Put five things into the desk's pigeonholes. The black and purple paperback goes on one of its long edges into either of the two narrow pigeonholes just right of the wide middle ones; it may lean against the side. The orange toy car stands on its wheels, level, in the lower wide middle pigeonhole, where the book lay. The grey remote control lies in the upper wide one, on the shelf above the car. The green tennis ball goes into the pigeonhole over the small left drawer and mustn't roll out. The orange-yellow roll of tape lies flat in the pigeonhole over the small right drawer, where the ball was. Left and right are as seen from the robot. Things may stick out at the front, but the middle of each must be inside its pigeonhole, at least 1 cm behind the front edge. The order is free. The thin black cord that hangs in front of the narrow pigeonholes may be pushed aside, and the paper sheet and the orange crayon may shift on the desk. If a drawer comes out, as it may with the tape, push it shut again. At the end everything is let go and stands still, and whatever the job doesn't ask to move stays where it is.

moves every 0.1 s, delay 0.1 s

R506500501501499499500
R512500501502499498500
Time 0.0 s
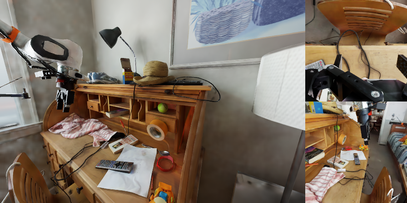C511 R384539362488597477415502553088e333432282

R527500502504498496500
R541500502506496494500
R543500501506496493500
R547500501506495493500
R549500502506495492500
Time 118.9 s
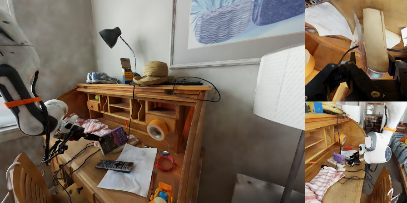C511 R423588382576553538438541567049e362447311

R499502502
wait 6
R501500500
R500500500
R499500499
R498499499
R498499499500500500460
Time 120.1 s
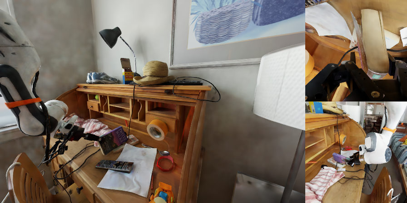C511 R423588383576552539438541567049e362447311

R498499499500500500460
R498499499500500500460
R498499499500500500465
R499499499500500500471
R499499499500500500471
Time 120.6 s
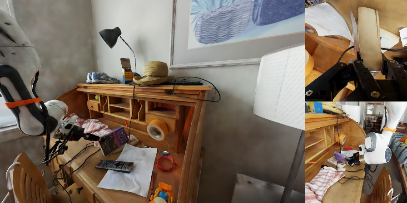C511 R423589383576553539438541567029e362447311

R499499499500500500471
R499499499
R499499499
R499499499
R499499499
R498498499
R498498499500500501490
R497496500501501503490
R496495500502502504490
R494493501503502506490
R494491501503503507490
R494489502504503508490
R496487502504504508490
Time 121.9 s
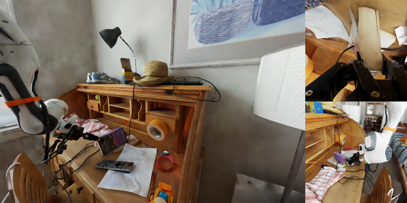C511 R421588383574555539437536569029e361447311

R497485503505504508490
R498485503505504508490
R498484503506505509490
R497484502507506511490
R496484501509507513490
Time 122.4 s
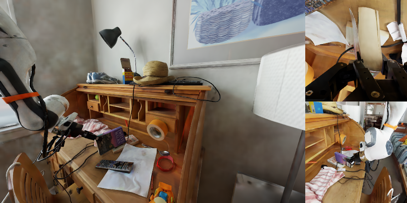C511 R418586383569561538437526573029e359444308

R496484499511507514490
R497485499511507513490
R497485499510506512490
R499487500508504509490
R500488501507502507490
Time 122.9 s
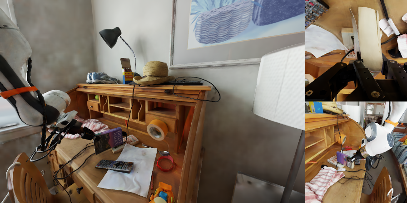C511 R416584381562568539441507581029e358442304

R501490503505501504490
R502490504503500502490
R503491505
R503490505
R503490505
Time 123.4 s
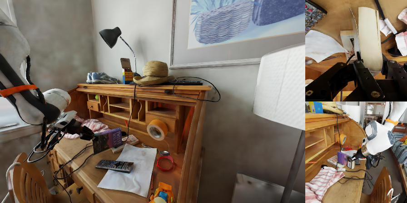C511 R415584381560570540443502582029e357441303

R503491504
R503493503
R502497501
hold
hold
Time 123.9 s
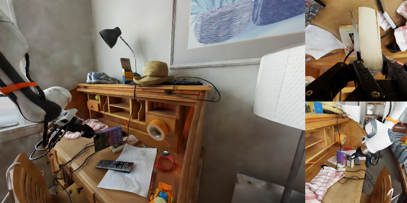C511 R416581382559569541442500582029e357441302

R499502500
R499502500
R499502500
R500502500
R500502500
R500502500
R500502500
R500502500
R500500500
R501497501
R502489502
R504481503500499500490
R507471504
R509462503
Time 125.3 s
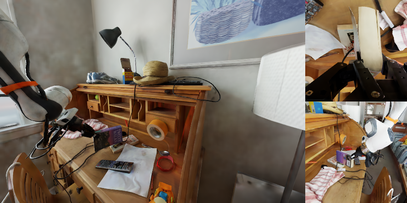C511 R415579383558569542442499581029e356440301

R510456503498500498490
R510454502498500497490
R510455502498499497490
R510456503
R512460504
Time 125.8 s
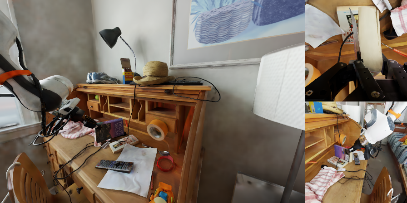C511 R418567385558569543441500581029e351437297

R514463505
R517467507499499499490
R519470509
R522474511499498500490
R524477513
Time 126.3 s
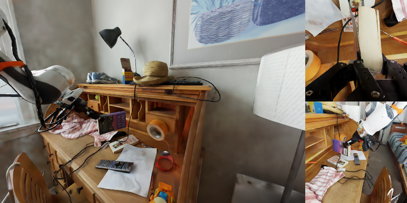C511 R423555388558569543440501580029e347436293

R518484510
R518488511
R516492512498498500490
R517494512
R515496510
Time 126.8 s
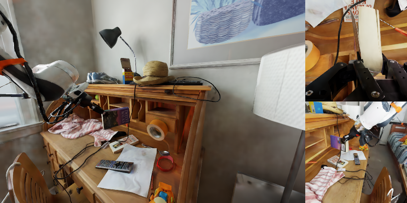C511 R428549391559569543439502579029e348436293

R514498509
R513498509
R513498509
R513497509
R511498508
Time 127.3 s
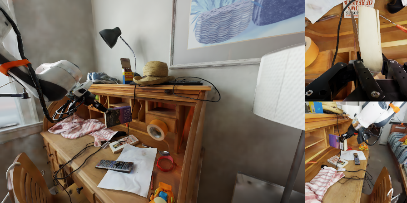C511 R431548394558569543439502579029e350437294

R511498507
R510498507499498501490
R509499506
R508499505
R507500504
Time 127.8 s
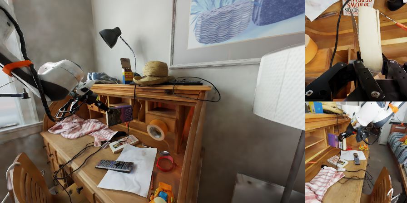C511 R433547395558569544438502578029e351437294

R506501503
R506501503
R506501503
R505500503
R504501502
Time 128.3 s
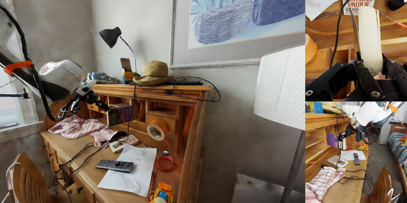C511 R434547395557569544438502578029e352437295

R501501502
R500500501
hold
hold
hold
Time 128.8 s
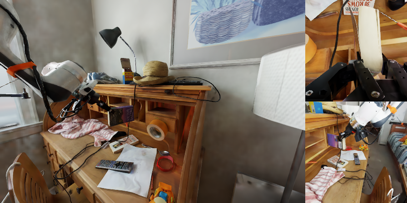C511 R435547396557570544437502578029e353438295

R500499501
R502499502
R506499505500498500490
R509500507500497500490
R514502511500495500490
R518503513500494500490
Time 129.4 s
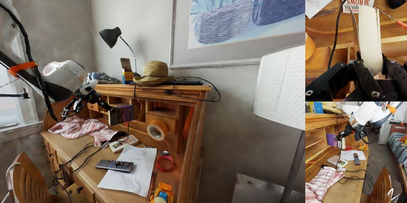C511 R436546397556570545436502577029e354438296

R521504515500493500490
R523505516500492500490
R525505517500492500490
R525505518499492500490
R524505519499492500490
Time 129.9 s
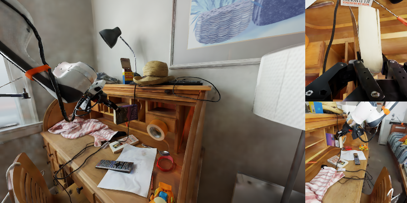C511 R443546402553570549431502572029e361442299

R524505520500492500490
R522505521500493500490
R522504522500493500490
R521504522500493500490
R518505520500494500490
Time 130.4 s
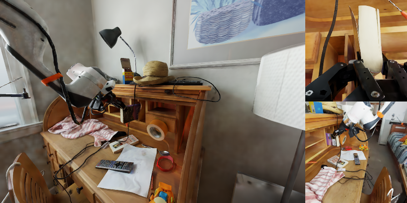C511 R452547408548570553425502566029e369446302

R514505515499495500490
R511505512499495500490
R510504508499496500490
R510504506
R509504506499498500490
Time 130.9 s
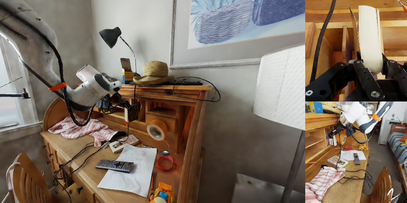C511 R457547413545569556420503560029e375450302

R508504507
R505506506
R504508505
R502507503
R500505503
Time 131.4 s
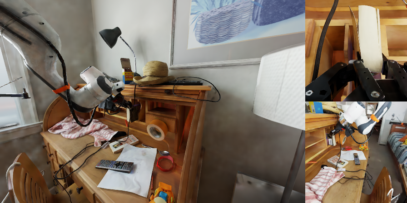C511 R459548415544569557419503559029e378452301

R499504502
R499504502
R499504502
R498504502
R498504501
R498504501
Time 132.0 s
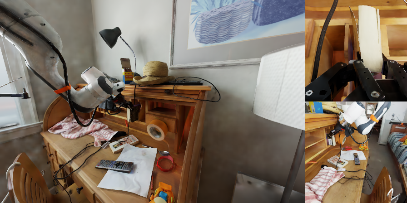C511 R460548415544569557419503559029e379453302

R499504500
R499504500
R499503499
R500502499
hold
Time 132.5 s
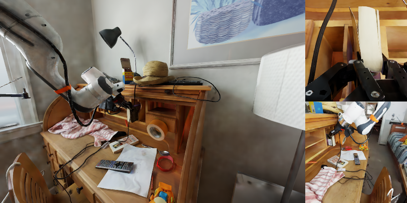C511 R459549415544570556419504559029e379453302

hold
hold
hold
R500499499500500500540
R500499499500500500540
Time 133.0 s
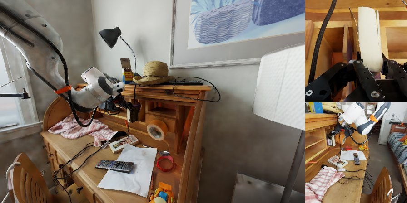C511 R459550415544570556419503559029e379453302

R500499499500500500540
R500499499500500500532
R500500499500500500522
R500500499500499500513
hold
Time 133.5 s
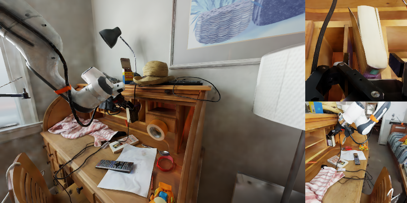C511 R459549415544570556420503559068e379453301

hold
hold
R499502500
hold
hold
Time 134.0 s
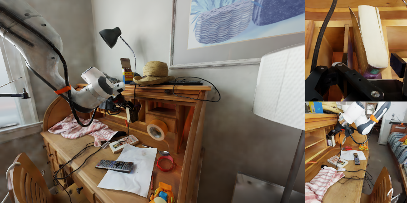C511 R460549415544570557419503559070e380453301

hold
hold
hold
hold
hold
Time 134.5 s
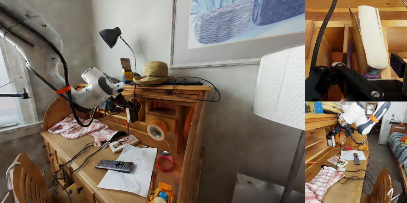C511 R459549415544570557419503559070e380453301

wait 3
R495500495500502501500
R491500490
R481498480499507502500
R472495470499510503500
R472491471499509502500
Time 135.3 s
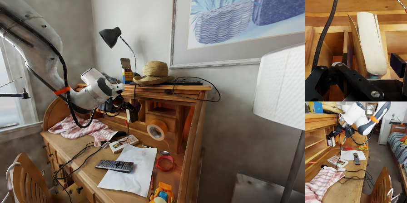C511 R458552413543571555420501561070e378452302

R467486469500513501500
R463485466500518501500
R469487471500517501500e455473493
R468494477499517500460
R468502483499515499460
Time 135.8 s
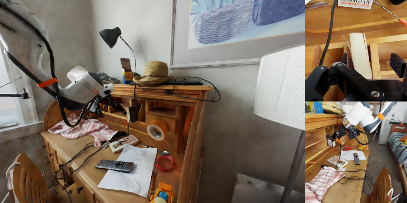C511 R447552406548573548430499571069e367446302

R469515492499513498460
R472524500500510498460
R482518502501507498460
R485520508502505498463
R486525512502505498474
